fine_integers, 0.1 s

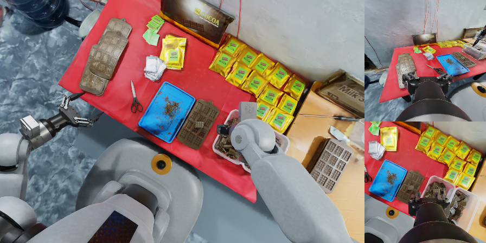R 462 -157 114, 10 5 -99, 44 -90 0, 56. L 296 330 122, 78 -22 -59, -27 -96 0, 102. Camera 355 -19 895, 6 3 -100, 50 -87 0
46249,-15665,11418,-30304,-6982,-1623,5557,29575,33044,12156,26682,-3713,13557,10180

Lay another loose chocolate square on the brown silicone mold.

46822,-17331,11364,-30346,-6859,-1613,5604,29575,33044,12156,26682,-3713,13557,10180
